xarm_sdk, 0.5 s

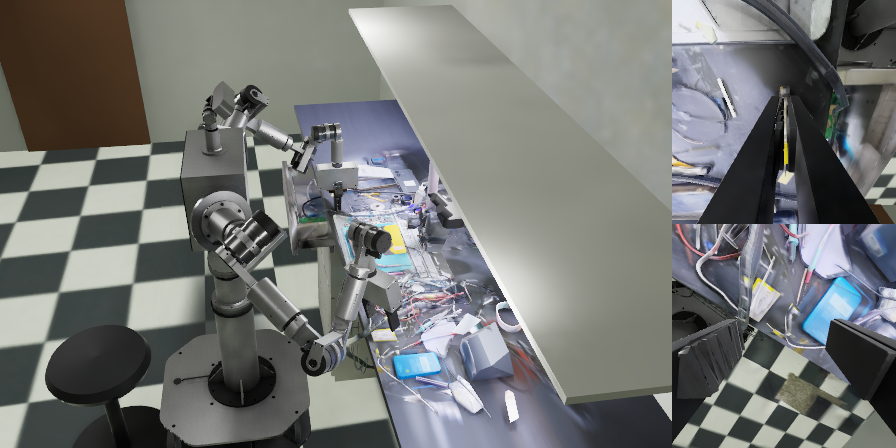R 349 -453 111, 24 3 -97, 58 -80 12, 72. L 332 256 6, 1 0 -100, -100 -1 -1, 3. Camera 68 -1616 1218, 11 82 -56, 99 -14 0
right.set_servo_cartesian([349.0, -453.4, 111.1, 173.0, -12.4, 37.5])
right.set_gripper_position(849)
left.set_servo_cartesian([331.5, 255.9, 5.9, -179.6, -0.1, -89.5])
left.set_gripper_position(34)

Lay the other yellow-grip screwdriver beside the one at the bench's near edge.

right.set_servo_cartesian([349.0, -453.5, 111.0, 173.1, -12.4, 37.4])
left.set_servo_cartesian([331.3, 255.9, 7.6, -179.6, -0.1, -89.5])
left.set_gripper_position(179)
